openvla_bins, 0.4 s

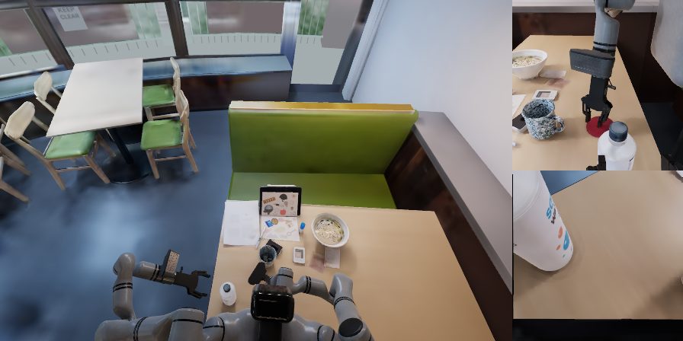R 37 572 1137, -21 52 83, 57 -62 54, 33. L -211 477 980, 80 42 42, -6 76 -65, 66. Camera 1288, 2 -64 -76

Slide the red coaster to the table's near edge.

114 134 133 128 125 127 132 128 128 128 128 128 128 255
